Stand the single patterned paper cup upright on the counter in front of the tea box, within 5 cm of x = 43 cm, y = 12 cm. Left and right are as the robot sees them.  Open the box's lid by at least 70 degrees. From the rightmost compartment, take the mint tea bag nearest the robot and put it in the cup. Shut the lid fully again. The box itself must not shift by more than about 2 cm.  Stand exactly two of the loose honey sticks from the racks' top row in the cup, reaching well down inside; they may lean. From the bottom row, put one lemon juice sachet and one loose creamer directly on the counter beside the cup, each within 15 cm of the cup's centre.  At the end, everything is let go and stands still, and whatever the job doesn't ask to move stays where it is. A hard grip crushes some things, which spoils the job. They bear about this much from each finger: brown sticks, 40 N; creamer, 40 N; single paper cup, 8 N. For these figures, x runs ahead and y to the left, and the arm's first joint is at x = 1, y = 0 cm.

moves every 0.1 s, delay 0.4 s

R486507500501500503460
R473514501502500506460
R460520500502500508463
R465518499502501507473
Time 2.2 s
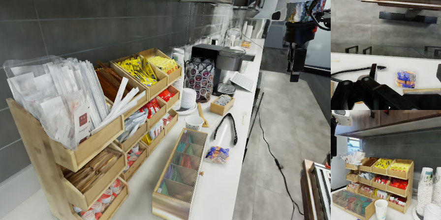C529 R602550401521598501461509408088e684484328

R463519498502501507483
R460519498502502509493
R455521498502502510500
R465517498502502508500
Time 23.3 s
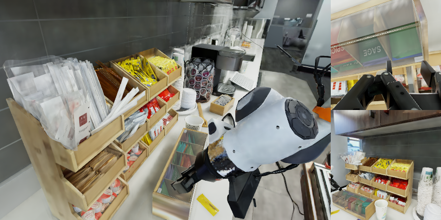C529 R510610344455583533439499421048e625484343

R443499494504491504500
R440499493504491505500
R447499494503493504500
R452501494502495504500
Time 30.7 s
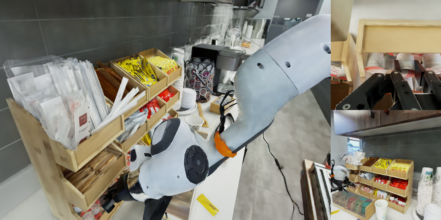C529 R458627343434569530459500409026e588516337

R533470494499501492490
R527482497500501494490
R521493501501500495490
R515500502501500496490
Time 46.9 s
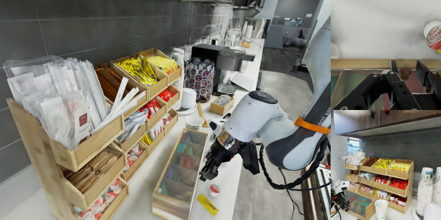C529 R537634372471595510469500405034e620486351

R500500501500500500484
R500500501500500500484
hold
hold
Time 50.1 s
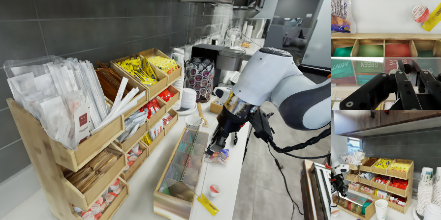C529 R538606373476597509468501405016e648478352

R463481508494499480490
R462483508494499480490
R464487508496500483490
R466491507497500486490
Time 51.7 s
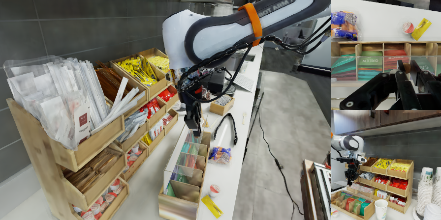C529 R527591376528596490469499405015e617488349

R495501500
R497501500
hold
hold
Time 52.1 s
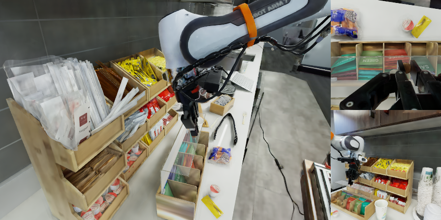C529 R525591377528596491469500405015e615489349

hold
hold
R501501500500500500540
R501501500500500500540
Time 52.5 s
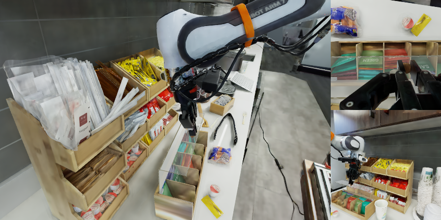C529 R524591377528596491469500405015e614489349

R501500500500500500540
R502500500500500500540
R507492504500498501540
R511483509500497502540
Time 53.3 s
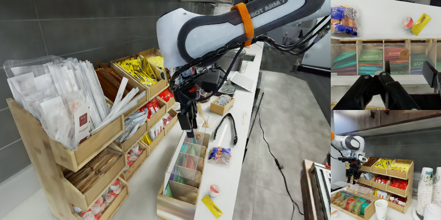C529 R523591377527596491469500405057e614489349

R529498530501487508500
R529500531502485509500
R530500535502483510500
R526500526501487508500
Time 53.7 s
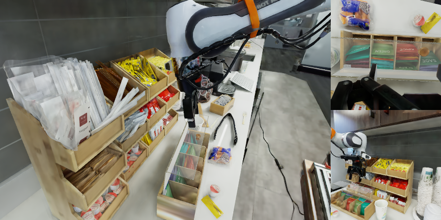C529 R526587387522597493476498403088e619487351

R527499527501487508500
R527499530502485509500
R529499535502483510500
R526499526502487508500
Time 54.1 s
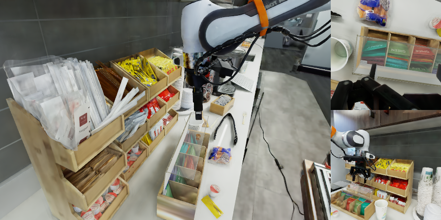C529 R531586398514599495487497401088e626484353

R526500526501486510500
R525502528501484511500
R523503527501484511500
R523507529498483514500
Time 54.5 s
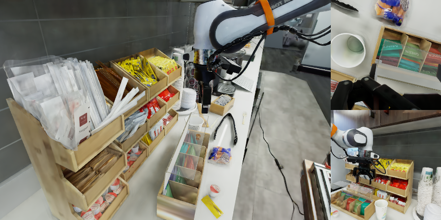C529 R536586409507600496498496400088e631482355

R521509529496482517500
R517508519497486514500
R516511520497485515500
R513513519496484517500
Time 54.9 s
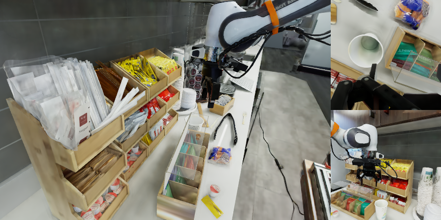C529 R541586420498600497511498401088e636481357

R511516522495482519500
R512521527494482520500
R511525529494482520500
R509527529494482519500
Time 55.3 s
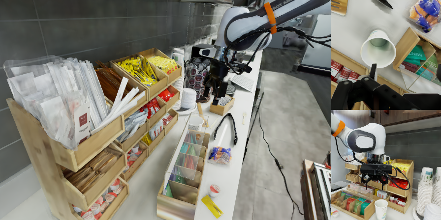C529 R546589429484598491525495403088e638481359

R505520519496486512500
R502518518496486511500
R499515515496486511500
R499514514496487512500
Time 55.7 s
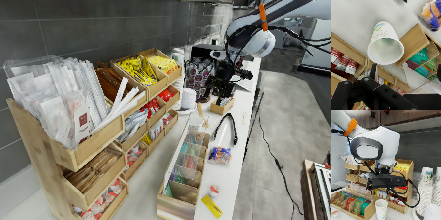C529 R549593437466592480540495409088e635483363

R501512512497490508500
R501511509497491507500
R499509506497492506500
R499507505497492507500
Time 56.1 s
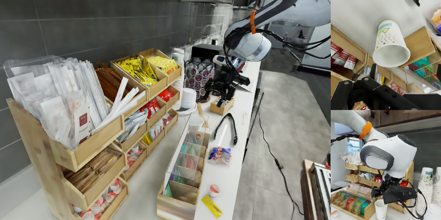C529 R550598443457585471551496414088e628486368

R500507506498493506500
R501506504498494505500
R501506503498494504500
R500505503498494505500
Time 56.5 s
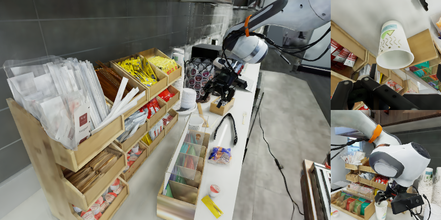C529 R551601447453581465557497418088e624490373

R500504502498495504500
R501504501499496504500
R501504500499496503500
R501502498499497503500
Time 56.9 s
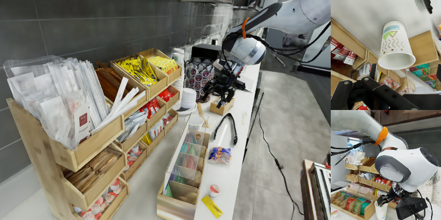C529 R551603449451578462560498420088e621493376

R500501498499497502500
R500501497499497502500
R500500497499497502500
R501501496
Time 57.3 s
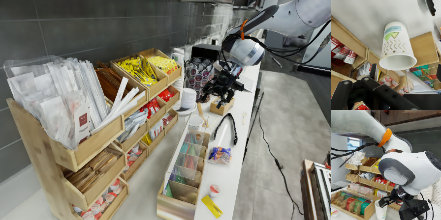C529 R551604450450577460562499422088e620494378

R501501496
R501501497
R501500498
hold
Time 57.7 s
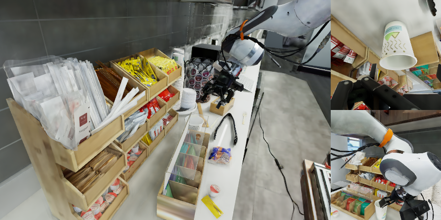C529 R551604450450576459563499422088e620495379

hold
hold
hold
R492511495
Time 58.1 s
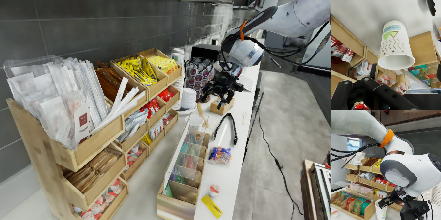C529 R551604450450575458564500423088e620495380

R484523490
R485523491
R483531490
R481535490502501498500
R486527494503502498500
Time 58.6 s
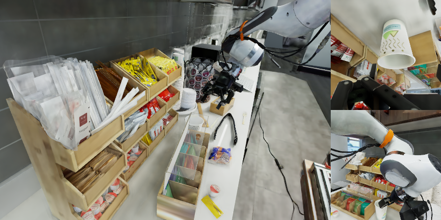C529 R550605449449575457564500423088e620496380

R485529491503501498500
R485528490503501499500
R487525491503501499500
R488525491503501499500
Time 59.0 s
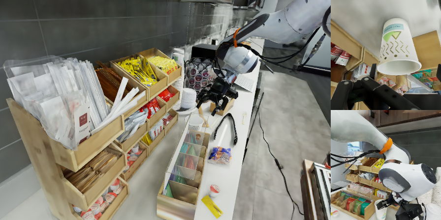C529 R544612445449574455565498424088e616498381

R490522492503501499500
R491520493503502499500
R493517494503502498500
R495515495503501498500
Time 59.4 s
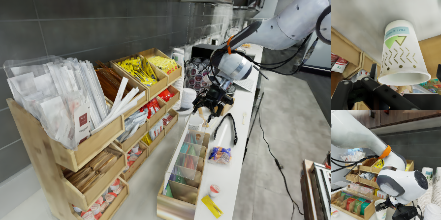C529 R540619441449574455565499424088e613501381

R497513495503501498500
R497512496503501499500
R497511497503501499500
R498511497503501498500
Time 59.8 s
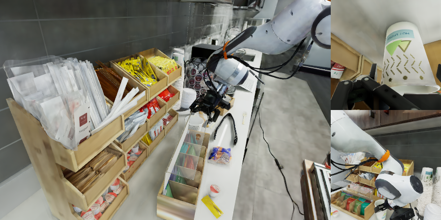C529 R536624439449574456565499424088e610503382

R498511497503501498500
R499509498503501498500
R500507499503501498500
R501505501503501499500
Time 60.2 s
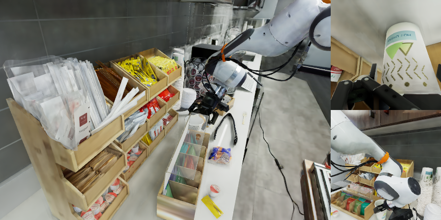C529 R535627438449574455565499424088e609504382

R501504501503501499500
R501504501503502499500
R501504501503502498500
R502504500
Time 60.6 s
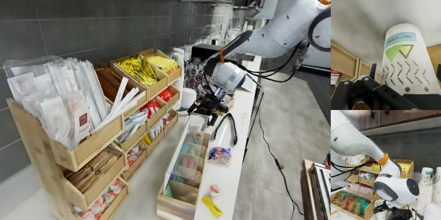C529 R534628437449574455565498424088e608505382

R502502498
R502500499
R502498499
R502497500
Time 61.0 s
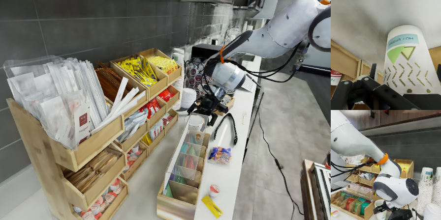C529 R534629437449575457564500423088e608505381

R501497500
R500496500
R500496499
R500497499
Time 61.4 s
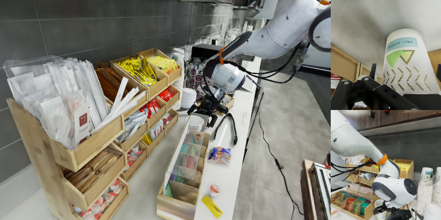C529 R534630437450576458564500423088e608505381

R500498498
hold
hold
hold
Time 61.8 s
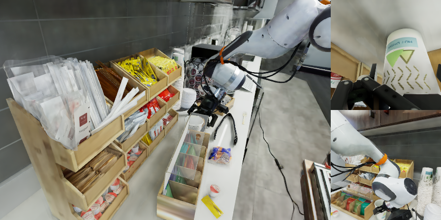C529 R534629437450576458564500423088e608504381

R500501500500500500493
R500500501500500500493
R500500501500500500495
hold
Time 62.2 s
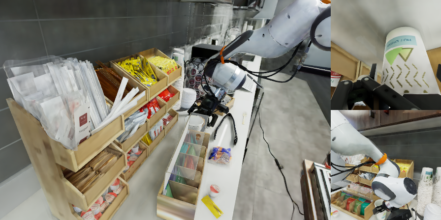C529 R534629437450576458564500423088e608504380

hold
hold
hold
hold
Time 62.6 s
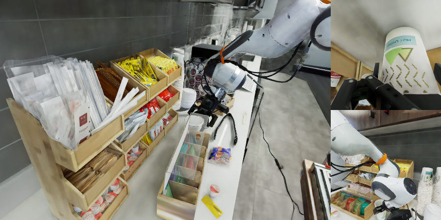C529 R534629437450576458564500423081e608504380

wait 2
R500498501
R500495501
R500492501
R500490500
R501488500
R502487499
R503485498
R504483496
R504476495
R505470494
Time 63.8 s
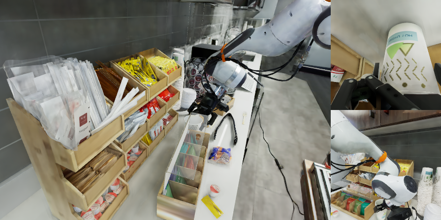C529 R534626438448575459563501422081e609503380

R505466493499497499500
R506464492498497499500
R506468492498498499500
R506473492498498498500
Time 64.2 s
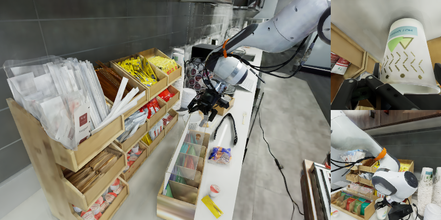C529 R533621439448576460562501422081e611501379

R506483492498498498500
R506492492499498498500
R506498492499498498500
R506501492499497498500
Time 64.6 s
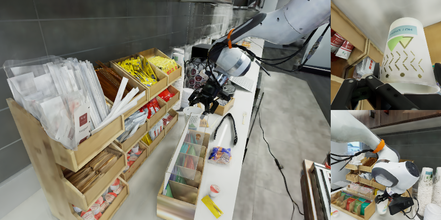C529 R533611439448575460562502422081e615497377

R506502493499497498500
R505501494499497498500
R504500495
R502499497
